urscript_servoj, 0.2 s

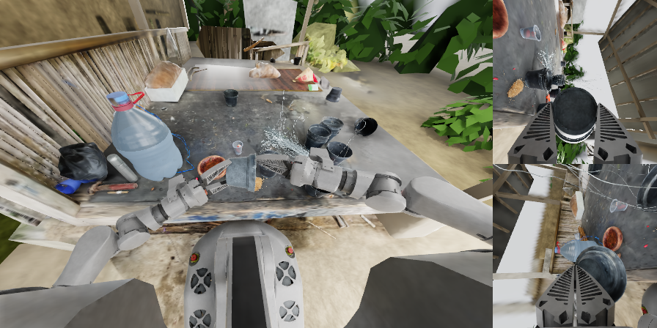R joints -116 -69 36 -135 138 -26 10, 362 -60 348, 50 85 -17, -2 -19 -98, 1. L joints 87 29 -12 -116 -111 53 -14, 367 48 273, 55 -83 4, 0 5 100, 105. Base. Head -5 50. Camera 46 19 699, 64 -7 -76, -7 -100 3
servoj([-2.0162, -1.2126, 0.6214, -2.3475, 2.4135, -0.4514, 0.1695]) # right
rq_move(253) # right
servoj([1.5134, 0.4987, -0.2032, -2.0267, -1.9436, 0.9278, -0.2514]) # left
rq_move(31) # left
set_base([0.000, 0.000, 0.0000])
set_head([-0.0797, 0.8689])

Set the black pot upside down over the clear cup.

rq_move(212) # right
servoj([1.5134, 0.4996, -0.2032, -2.0261, -1.9436, 0.9277, -0.2515]) # left
rq_move(40) # left
set_base([0.000, 0.000, 0.0001])
